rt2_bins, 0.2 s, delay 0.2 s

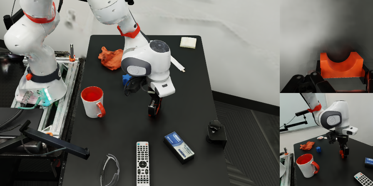R 472 -102 15, -1 1 -100, 33 95 1, 61. Camera 432 -1052 1079, -2 70 -71, 100 3 0

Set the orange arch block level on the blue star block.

0 113 150 148 128 128 128 195
